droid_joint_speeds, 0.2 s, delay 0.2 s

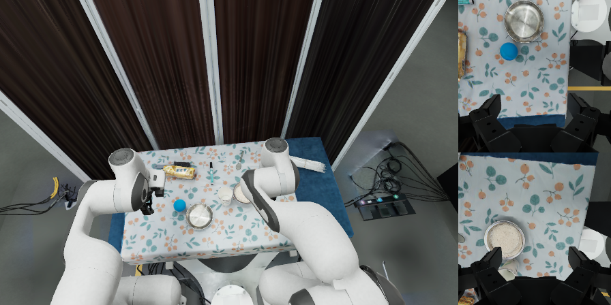R joints 4 -31 2 -154 1 124 43, 364 -212 261, 1 -1 -100, -99 -13 -1, 85. L joints -1 -41 0 -154 0 113 45, 328 247 311, 1 0 -100, -100 1 -1, 85. Camera -91 -40 1254, 55 -2 -84, -8 -100 -2

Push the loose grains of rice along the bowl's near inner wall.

[0.06, 0.46, 0.05, 0.09, 0.02, 0.39, -0.06, 0.00, 0.00, 0.00, 0.00, 0.00, 0.00, 0.00, 0.00, 0.00]
